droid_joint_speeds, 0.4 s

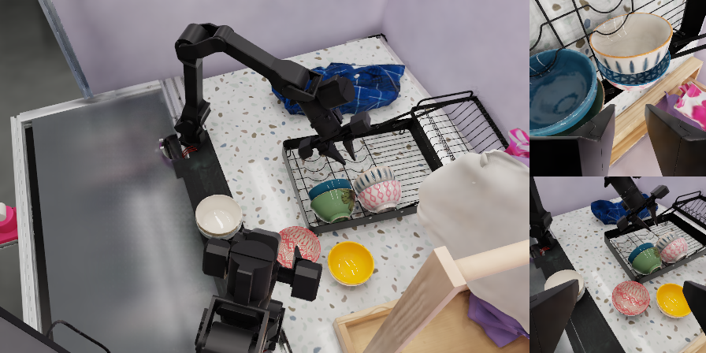R joints -8 25 84 -89 0 0, 35 -253 357, 50 70 -51, 82 -57 1, 83. L joints 10 97 73 -24 11 -108, 331 -15 170, 38 -58 -72, 77 -24 60, 23. Camera -89 -564 1065, 19 53 -83, 94 -34 0

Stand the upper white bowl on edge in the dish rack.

[0.00, 0.00, 0.00, 0.00, 0.00, 0.00, 0.03, -0.04, -0.03, -0.03, 0.02, -0.03, 0.06, 0.73]
